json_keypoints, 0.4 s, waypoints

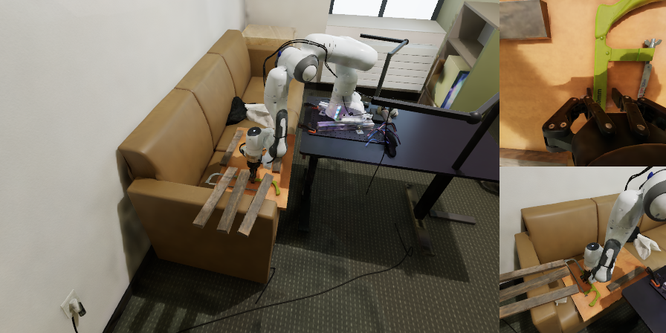R 404 328 58, 0 -2 -100, -5 100 -2, 44. Camera 151 1418 1197, 18 -71 -68, -97 -25 0
{"arm": {"points": [403.9, 330.4, 177.7, 405.2, 296.2, 58.3, 402.0, 360.2, 57.1]}}

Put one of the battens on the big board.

{"arm": {"points": [403.7, 335.7, 245.8, 402.7, 301.7, 126.3, 403.2, 366.0, 125.4]}}
